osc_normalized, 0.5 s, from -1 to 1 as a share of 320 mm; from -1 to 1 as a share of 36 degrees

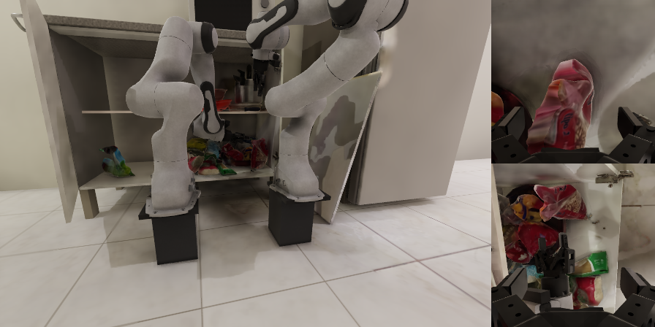R 328 -172 453, 37 0 -93, -93 0 -37, 85. L 502 -147 184, 19 -95 -26, -90 -27 34, 85. Camera -726 129 353, 95 -21 -25, -22 -98 0

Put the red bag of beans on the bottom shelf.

[0.000, 0.000, 0.000, 0.000, 0.000, 0.000, -1.00, 0.001, 0.001, -0.001, 0.000, 0.000, 0.000, -1.00]
